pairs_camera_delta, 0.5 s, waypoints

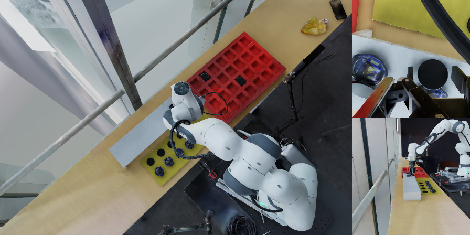R 22 -32 1446, 0 28 96, -54 81 -23, 58. Camera 1466, 1 -28 -96

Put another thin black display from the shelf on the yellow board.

position x=-2 y=-1 z=+2 rotation rx=+0.2 ry=-0.3 rz=-0.2 grip=-55
